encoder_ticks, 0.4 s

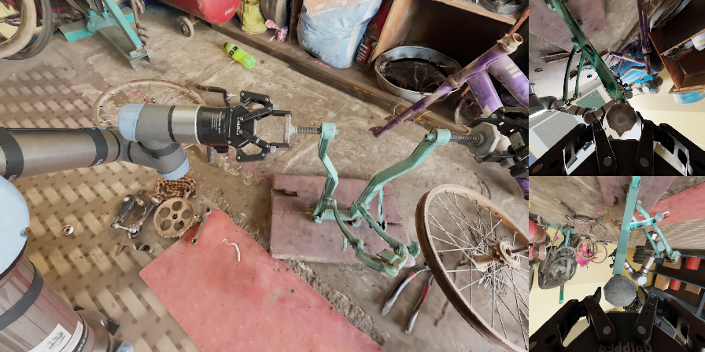R joints -86 -129 -51 -182 169 -13, 592 -279 405, -26 97 1, -95 -26 -19, 76. L joints -87 -107 -115 41 12 -146, 497 79 406, 26 -96 -1, 82 22 53, 60. Camera 152 4 751, 54 19 -82, 33 -94 -1
1069,586,1469,-28,3970,1901,76,1054,826,738,2513,2190,383,60

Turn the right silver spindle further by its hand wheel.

1069,586,1469,-28,3970,1901,76,1054,794,764,2614,2185,1041,39
